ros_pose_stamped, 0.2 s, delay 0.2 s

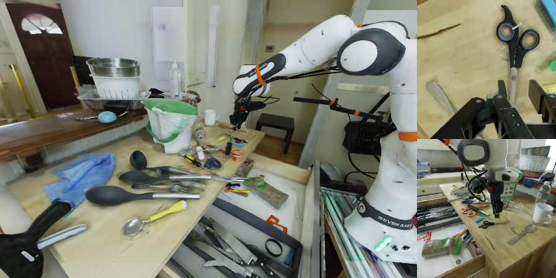R 544 -383 69, 6 -7 -100, 59 81 -2, 34. Camera 473 542 440, 22 -87 -44, -96 -27 5
pose: {position: {x: 0.5443, y: -0.3833, z: 0.0687}, orientation: {x: 0.310, y: 0.949, z: -0.025, w: 0.042}}
gripper: {position: 0.0335}

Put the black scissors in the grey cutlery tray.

pose: {position: {x: 0.5608, y: -0.3841, z: 0.0649}, orientation: {x: 0.321, y: 0.946, z: -0.012, w: 0.036}}
